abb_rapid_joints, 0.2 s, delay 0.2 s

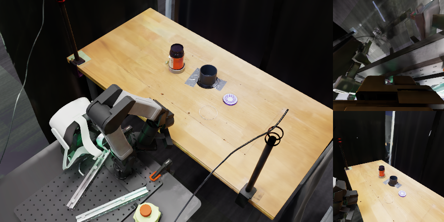R joints 0 80 31 -61 -10 28, 58 49 15, -35 17 -92, -48 -87 2, 0. Camera -297 -553 1137, 43 45 -78, 73 -69 0
MoveAbsJ [0.1,80.3,30.7,-61.3,-9.9,27.5], vmax, fine, tool0;
g_MoveTo 0.0;

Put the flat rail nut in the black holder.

MoveAbsJ [-0.1,79.9,30.5,-62.8,-10.9,27.5], vmax, fine, tool0;
